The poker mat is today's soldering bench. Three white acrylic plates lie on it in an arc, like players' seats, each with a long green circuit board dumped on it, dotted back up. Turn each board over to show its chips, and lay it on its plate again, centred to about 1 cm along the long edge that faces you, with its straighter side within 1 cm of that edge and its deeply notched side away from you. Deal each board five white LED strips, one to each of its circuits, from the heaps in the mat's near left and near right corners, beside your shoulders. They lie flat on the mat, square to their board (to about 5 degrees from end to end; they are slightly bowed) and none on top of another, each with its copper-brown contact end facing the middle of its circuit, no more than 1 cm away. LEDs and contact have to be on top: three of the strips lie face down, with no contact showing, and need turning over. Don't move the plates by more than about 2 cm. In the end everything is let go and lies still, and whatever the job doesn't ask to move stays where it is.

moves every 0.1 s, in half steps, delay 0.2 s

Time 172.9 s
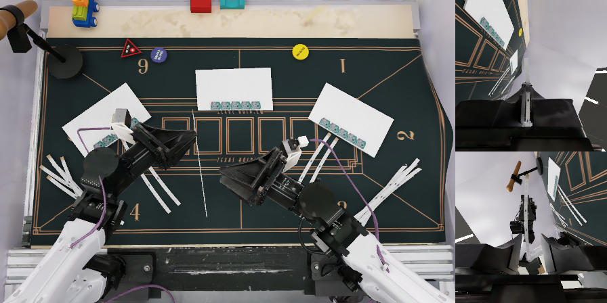C583 R501651257419522554499592461045 L484655278566529570500408538009

L520520468495512496500
L515522471494512498500
L510522474494510498500
L505522476496508499500
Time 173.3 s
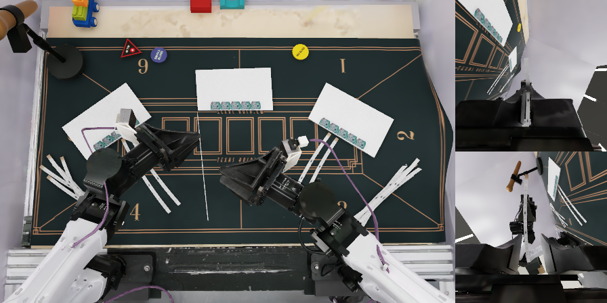C583 R501651257419522554499592461045 L486655277568528568499408538009

L505520476496508499500
L505520476496508499500
L504522478496508499500
L504518480496506499500
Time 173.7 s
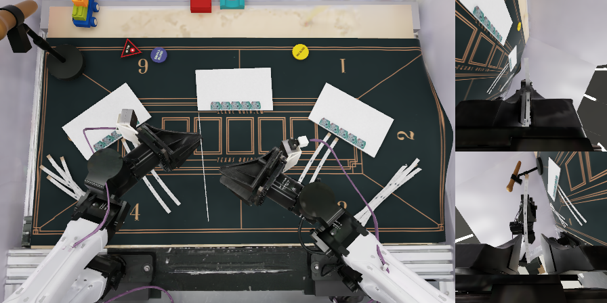C583 R501651257419522554499592461045 L487655276569527567499408539009

L504508487
L504500495
L502496499
hold
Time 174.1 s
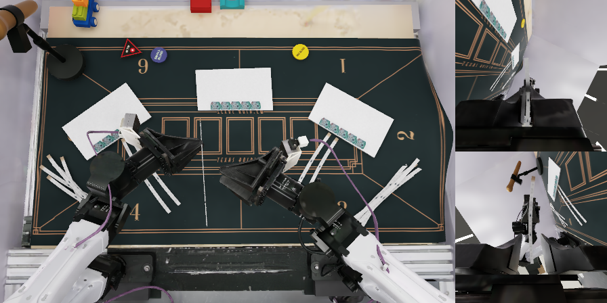C583 R501651257419522554499592461045 L487658274571529565500409541009

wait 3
R492498506
R486494511503500503500
R473498521
R462500531
R458496536503498503500
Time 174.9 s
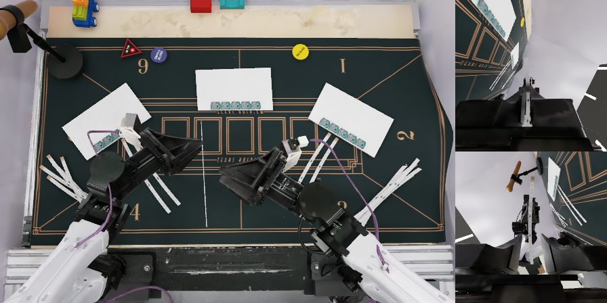C583 R500651257419522554499592461045 L488657273571528564500409540009

R461480534507500506500
R465472527508500509500
R469474522507498506500
R469482520505498506500
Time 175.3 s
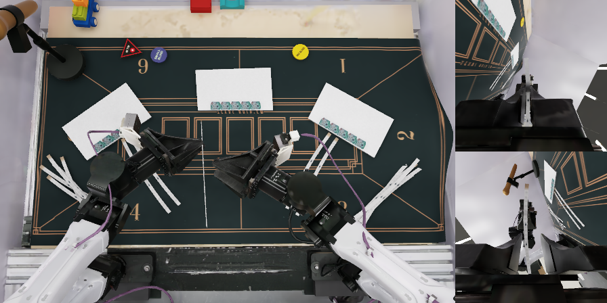C583 R497655261419525553501591459045 L488657273571528564500409540009

R470484518505498506500
R473484515505498506500
R474486511
R474484511503498503500
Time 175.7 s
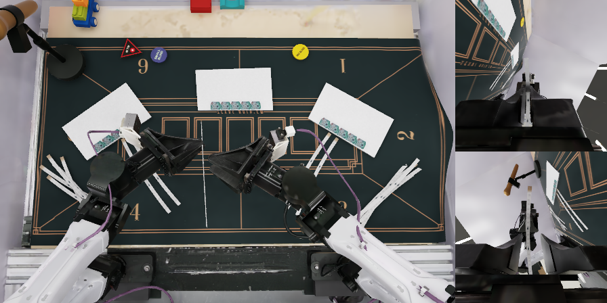C583 R495655263419525553501591459045 L488657273571528564500409540009

R474482509505498504500
R477482508505498504500
R480486505
R482488503
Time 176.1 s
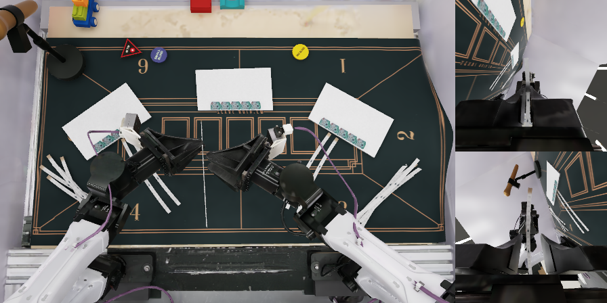C583 R494655264419524553501591459045 L488657273571528564500409540009

R482488503
R482488505
R484488504503500503494
R490490505503500503494
R497492503501502502488
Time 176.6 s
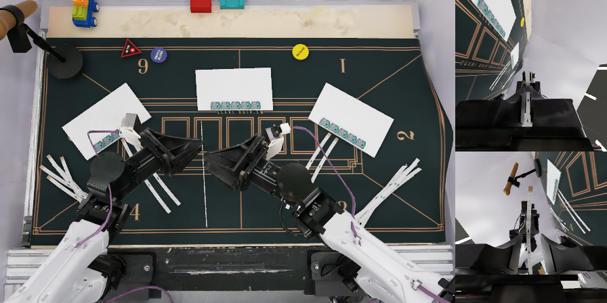C583 R492654264418524552501591460044 L488657273571528564500409540009

R499494504501502502488
R501498502500500500488
R500498500500500500488
R500500500500500500488
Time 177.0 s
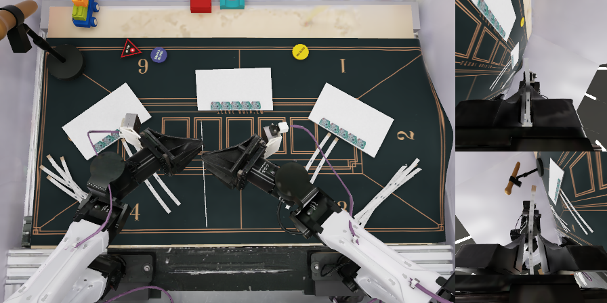C583 R491653265418522553500592461029 L488657273571528564500409540009

R500502500500500500488
R500502500498500499490
R500502500498500499492
R502498499500500500494
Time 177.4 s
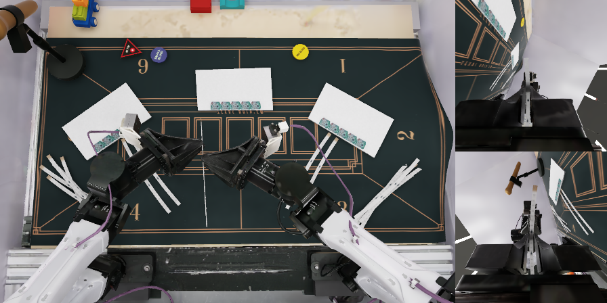C583 R491653265418522553500592461015 L488657273571528564500409541009

R502498501500500500495
R502498501500500500495
R502498501500500500495
R502498501500500500504
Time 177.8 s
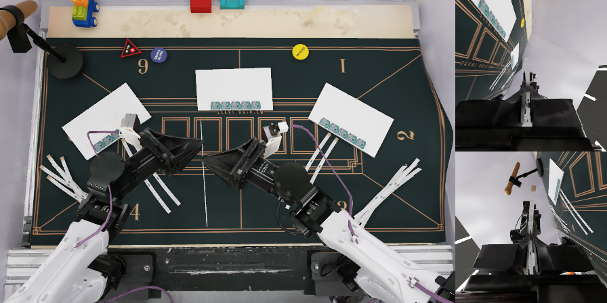C583 R491654265418523553500592461008 L487657273571528565499409541009

hold
hold
hold
L501500498502502501523
L501500498502502501523
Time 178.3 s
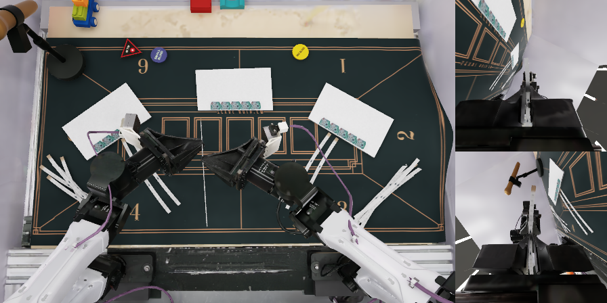C583 R491654265418523553500592461008 L487657273571528565499409541008

L501500498500502500518
hold
hold
hold
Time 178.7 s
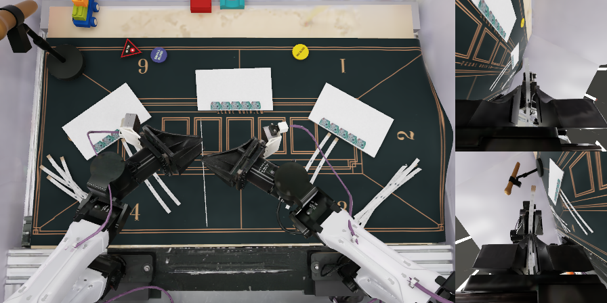C583 R491654265418523553500592461008 L487657273571528565500409541030

hold
L494502492498502501500
L490506485495502503500
L477502470495502503500
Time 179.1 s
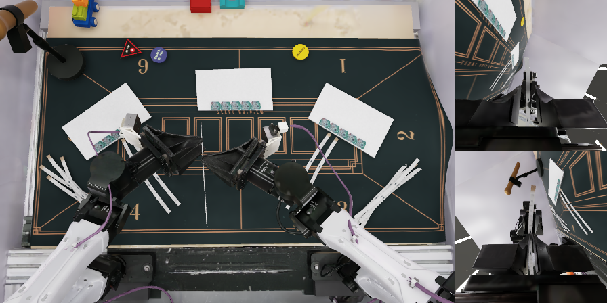C583 R491654265418523553500592461008 L488657273572528564500409541030

L463500462495502503500
R509514505502504492500 L444510469497494510500
R518530511503508484500 L432522482499488516500
R536550521505516470500 L426544503500480527500
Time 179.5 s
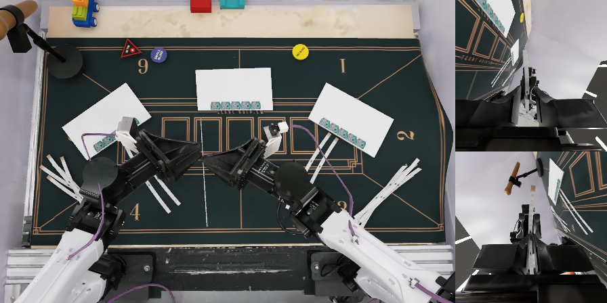C583 R491653265418523553500592461008 L485654269573527563501408539030

R554568530505522460500 L421560521502476536500
R548560529504520466500 L440558520499480531500
R560570530504520459500 L434562525500478535535
R565582525503522455500 L427562529501476540535
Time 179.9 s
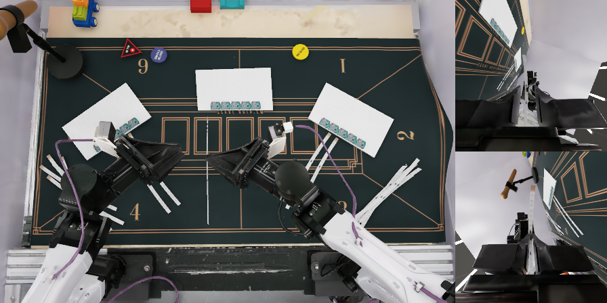C583 R494657266423529557508593463008 L476655270565531570507407535030

R559574519501518461500 L432552526501476534525
R568576516500520456500 L424554526499476537500
R578584512499520452500 L418554524498476541500
R571580508498516458500 L429546521498478535500
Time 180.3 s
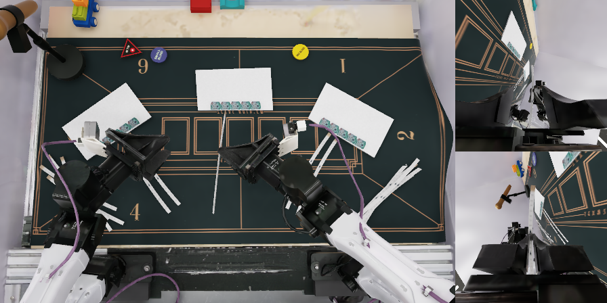C583 R501662270433538564519592465008 L467661273553538576518408534065

R579586507496516455500 L422546519497478539500
R587594502494516450500 L416544517496478541500
R578588498492514456500 L425538515496480534500
R585586494493514452500 L417536513495480538500
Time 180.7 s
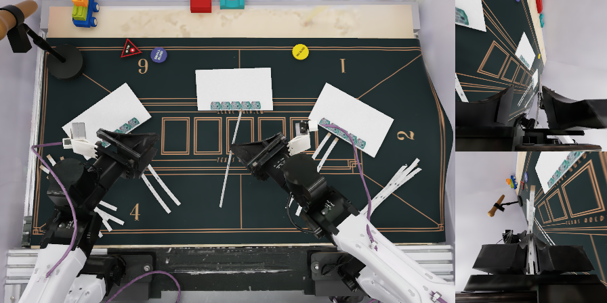C583 R509667273444546569531589465008 L459667275541546579530412536065

R593588490492514448500 L413536512494480542500
R583582487493512454500 L422530510496482536500
R590584485491514452500 L414530508493482540500
R597586481489512447500 L409530505492482541500
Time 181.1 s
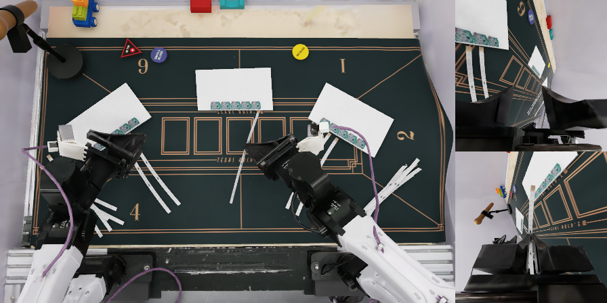C583 R518673274456555571544582464008 L448673275526553581542418540065

R587578482489512453500 L420524504491484537500
R596578478487512450500 L413526498489482538500
R602580472487510446500 L409526492486484542500
R592574471487510452500 L416522494487484536500
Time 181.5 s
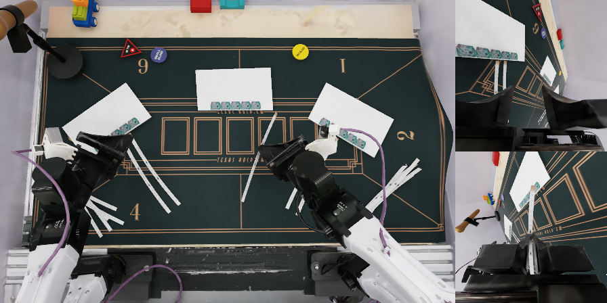C583 R527678274469562572556573461008 L438677275513558580552427545065

R599572467485508450500 L412522489484484539500
R605572462485508446500 L409524482480486540500
R596566465485508452500 L420520483482488534500
R602566459482508449500 L413522477479486537500
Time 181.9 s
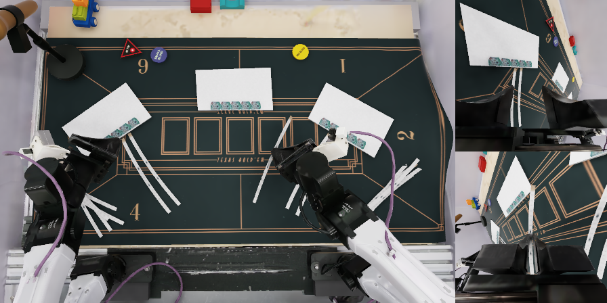C583 R536683272482568572566562458008 L428680273499564577561439551065

R605566454480506446500 L411524468476488539500
R596560455481506451500 L421520473478488533500
R602558451480506448500 L415518465475488534500
R607556446476504445500 L414516458470488537500
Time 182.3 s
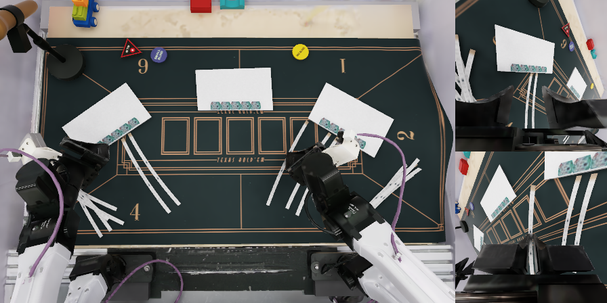C583 R546687270496572569575548455008 L418684269486568572568454557065

R596552449479504450500 L425512464474490532500
R602550444478504448500 L421512456470490533500
R602546442476504447500 L419514449468490532500
R593544446478504454500 L428512454471490527500
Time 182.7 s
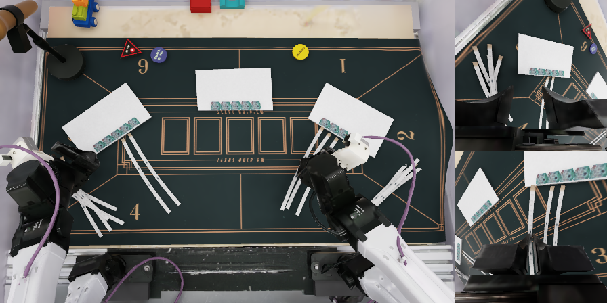C583 R555689267507575566581534453008 L410686264475572565571469563065

R587542451479504456500 L432510453472490525500
R577540456482504461500 L440506457474492524500
R574538461483504464500 L441502460475490522500
R562536466486504469500 L453500469480490517500
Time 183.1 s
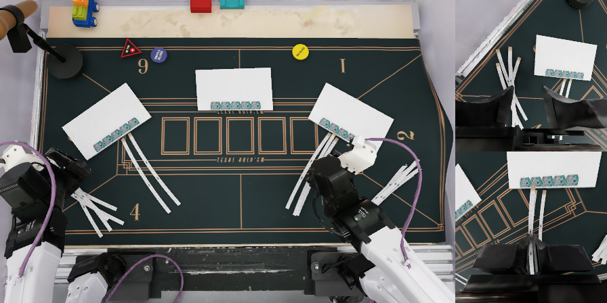C583 R563691263518576563585519452008 L402688258465575556573484566065

R553542470489504474500 L463498479486490513500
R545546474490504478500 L469498485491490510500
R542550479490504483500 L470496487494488507500
R538546484492506485500 L472496490494488505500
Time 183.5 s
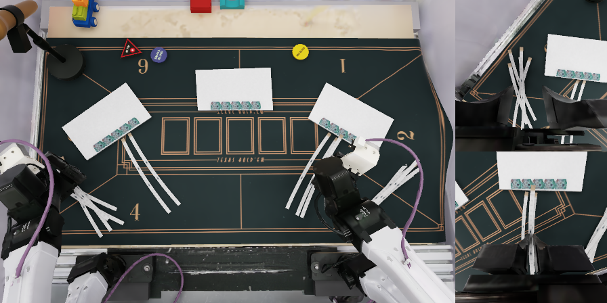C583 R569692262525575561587510452008 L397688254459577549573496568065

R534546483490506485500 L476496491494490505500
R531548478487506486500 L477496493494490505500
R533548472487506486500 L481496494494492505500
R534548470487506486500 L481496494496490505500
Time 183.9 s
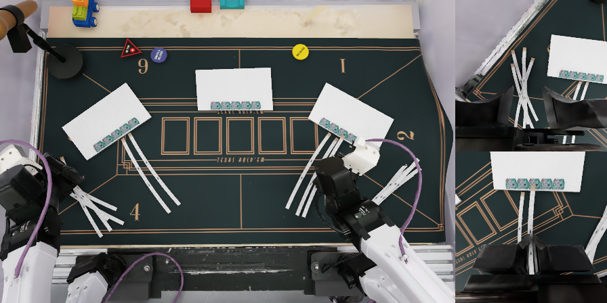C583 R570695262526575560587509451008 L396688253458577548573497569065

R531542472487506486500 L481496494497490503500
R529538473489506486500 L483496495497492503500
R528534475489506486500 L488498497498494501500
R528532475491506489500 L494500498
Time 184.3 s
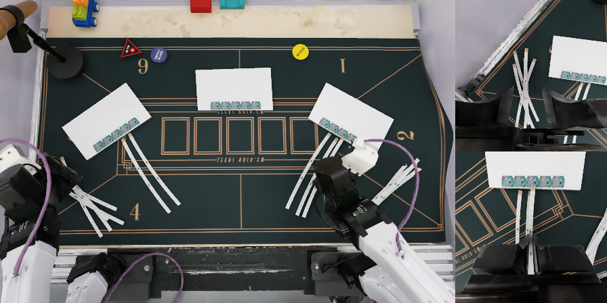C583 R571697262527576559587507451008 L395688253457577547572498569065

R528532475491506487500
R528532475489506486500
R526528476491504489500
R517514486494504492500
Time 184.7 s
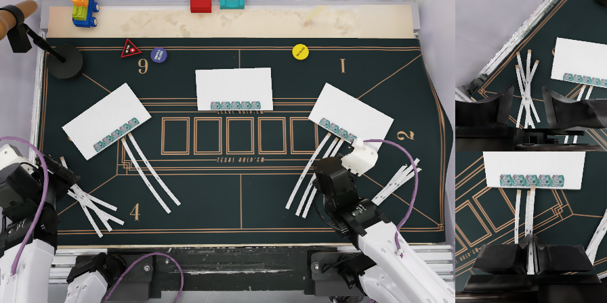C583 R572698261528576559587507450008 L393688253455577545570500571065

R510504495
R504498499
hold
hold
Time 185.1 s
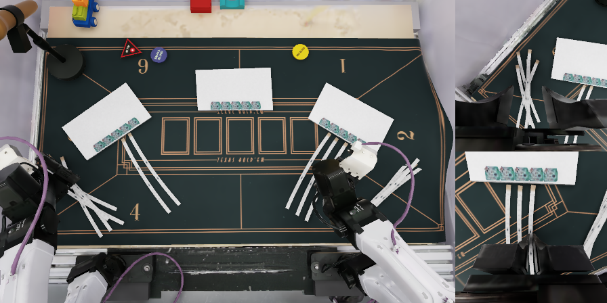C583 R575701258533577555586500449008 L393688253455577545570500571065

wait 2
R500500500 L494498515504504501494
R502502499 L488496528507508504494
R504502499 L472500546509512505488
R504504499498502499500 L459498563512516508488
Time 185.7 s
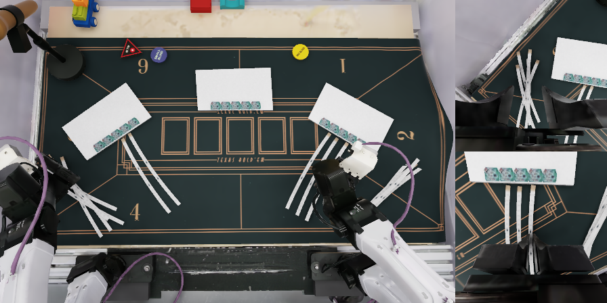C583 R575701259533577555586500448008 L393688253455577544570500571062

R502504499 L448502572512518508488
L442502577514520508488
L445504574512520508488
L449504568510518507488
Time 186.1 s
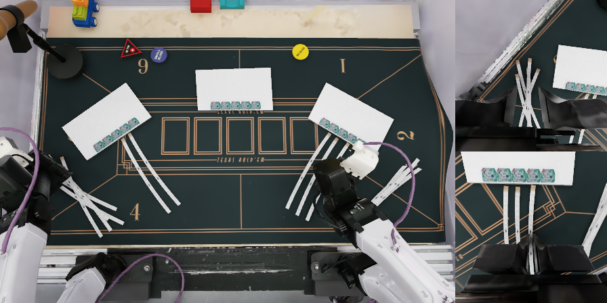C583 R576701258534577554585499448008 L388691257456578545571500570048

L465500556510516507488
L475504543507512506488
L483510530505510504488
L486512525503508503493
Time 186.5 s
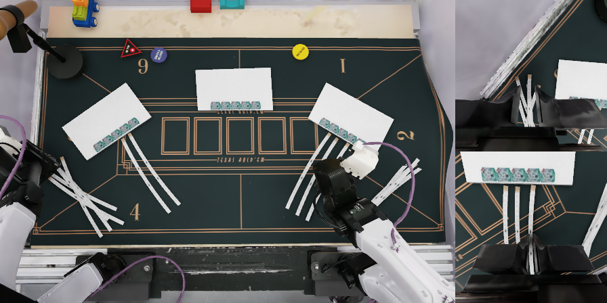C583 R576701258534577554585499448008 L380695265458577548575499567029

L491514518501506502500
L494510515501506502500
L496502513503506503500
L496500513505506504500
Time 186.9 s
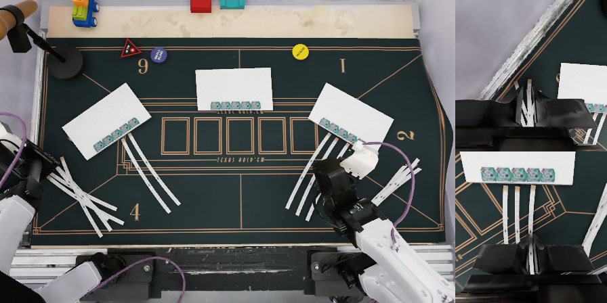C583 R576702258534577554585499448008 L378698267459578547575500566021

L496500513505506504500
L499502512505506504500
L500506508503506503500
L500508506503506503500
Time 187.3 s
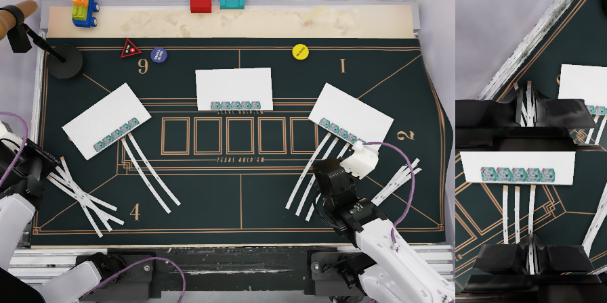C583 R576702258534577554585499448008 L378699267458578548575500566021

L503510505502506501500
L506512502
L506512500
L506508500
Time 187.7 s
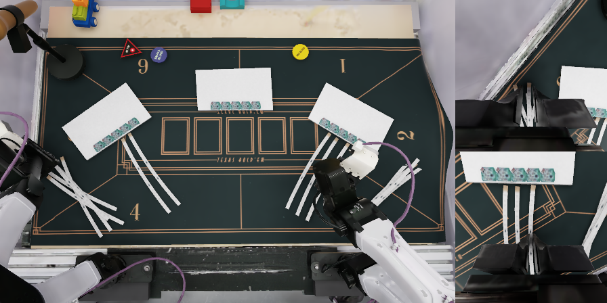C583 R576702258534577554585499448008 L377700268458577548575500566021

L506508500
L507508498
L509508498500506500500
L509508498500506500500
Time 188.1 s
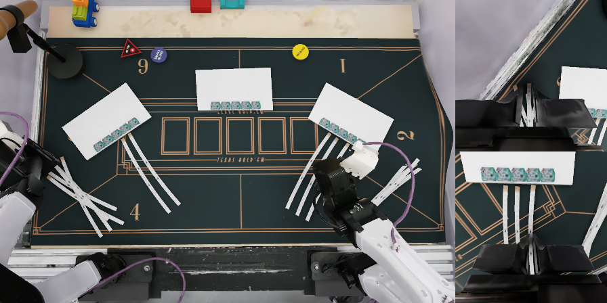C583 R576702258534577554585499448008 L377700268458577548575500566021

L509510496
L510510495
L508510494
L505506497
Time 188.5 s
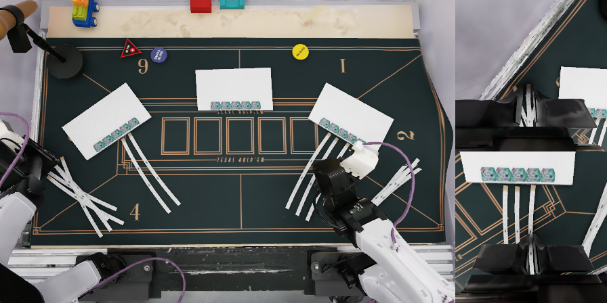C583 R576702258534577554585499448008 L377700269458576550576499565021

hold
hold
R500500500500500500514 L502500501498500499494
R500500500499500502513 L500500500498500499494
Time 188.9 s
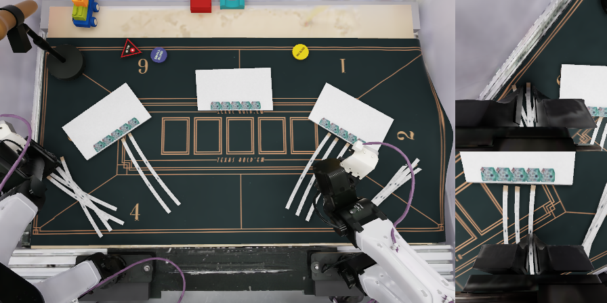C583 R576702258534577554585499448008 L378701268459577550577500564021

R500500500499500502510 L500500500498500499490
L502500501498500499492
L500498500500500500493
R496500501 L500498500500500500495
